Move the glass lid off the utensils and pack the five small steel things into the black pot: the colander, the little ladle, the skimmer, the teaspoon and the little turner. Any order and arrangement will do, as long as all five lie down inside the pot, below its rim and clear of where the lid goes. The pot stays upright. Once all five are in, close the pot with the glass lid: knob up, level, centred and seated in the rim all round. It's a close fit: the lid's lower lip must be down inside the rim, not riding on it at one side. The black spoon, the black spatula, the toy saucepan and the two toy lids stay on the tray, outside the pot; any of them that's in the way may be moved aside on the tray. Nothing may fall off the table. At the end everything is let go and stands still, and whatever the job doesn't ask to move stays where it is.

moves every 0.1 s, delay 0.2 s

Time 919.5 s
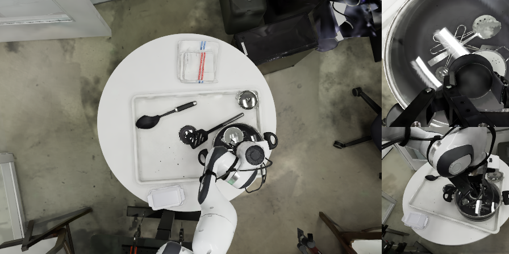C587 R558846241502600503418500557046e501717157

R500490500500500500516
R499473499499500500506
R498457497
R496442494497500502500
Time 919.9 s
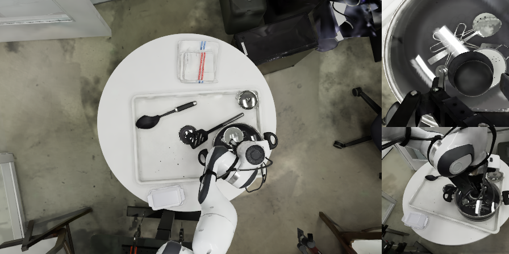C587 R559846242502600503418500557069e501717157

R495432492496500502500
R494435490496500502500
R494443489496500502500
R494460488496500501500
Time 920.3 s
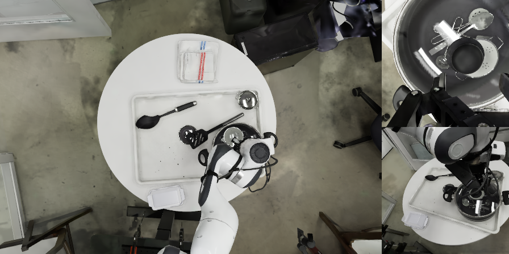C587 R560833244501600503418500557068e500712155

R494473487497500501500
R494485488
R494492488
R494494488
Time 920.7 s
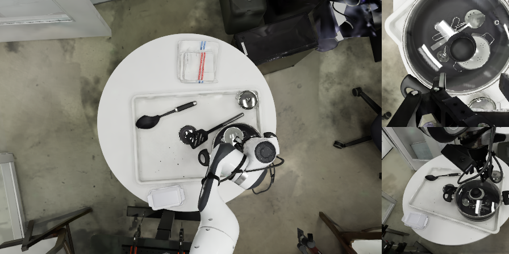C587 R560821244500600502418499557068e498706153

R494494488
R495494489
R495494491
R496496494
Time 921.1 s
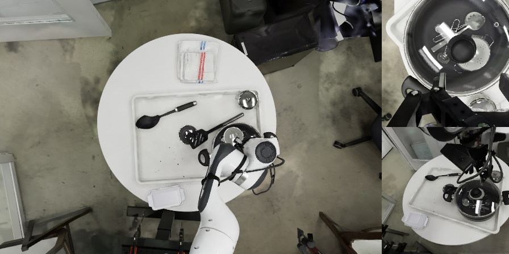C587 R559821243500600501418499557068e498705152

R497498497
hold
hold
R502502501
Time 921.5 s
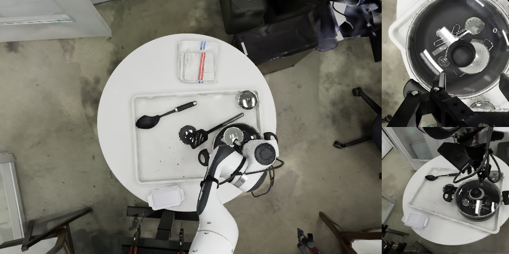C587 R558819241500600500418500557068e497703151

R503502501
R503501502
R502501502
R502501503
R501501503
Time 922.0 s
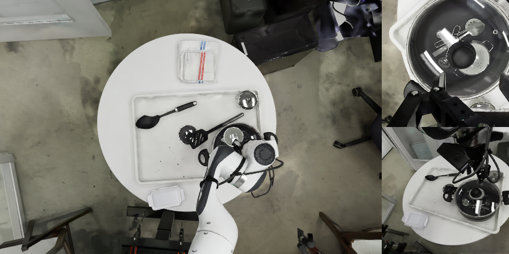C587 R558819240500600499418500557068e497703151

R501501503
R501501503
R501509503
R501516503
R501535503502500499500
R501551503503500498500
R500559503503500498500
R499560502503500498500
R500551503503500498500
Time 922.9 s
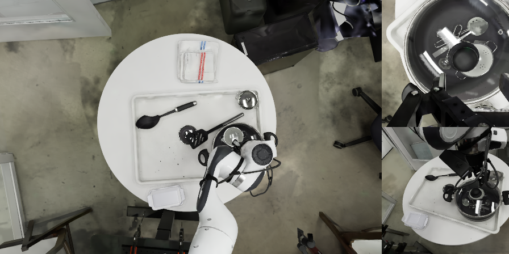C587 R558827240501600500418501557068e498706153

R500542503
R501529504
R502519504
R502510506
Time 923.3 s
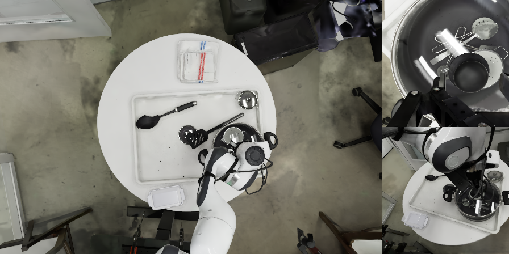C587 R558843240503600502418501557068e500713156

R503505506
R503502507
R502502506
R502503506
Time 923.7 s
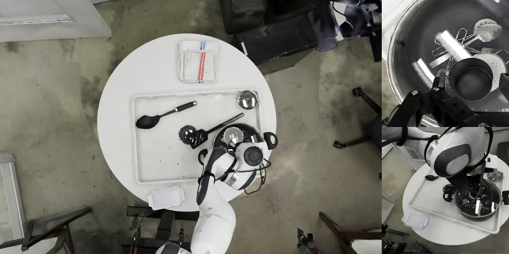C587 R558846240503600502418501557068e500715157

R502503505
R502503505
R501503504
R500502502
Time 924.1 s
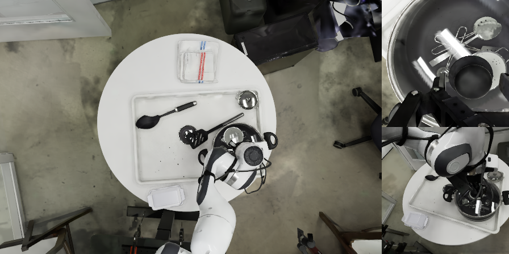C587 R558845240503600502418501557068e500716157

hold
hold
hold
hold
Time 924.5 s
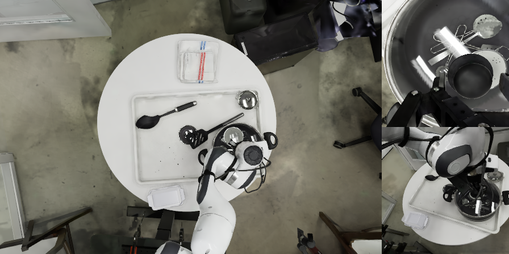C587 R558846241503600503418501557068e500717157

R500499500500500501460
R500499500500500501460
R500499499500500501460
R500500499500500501460
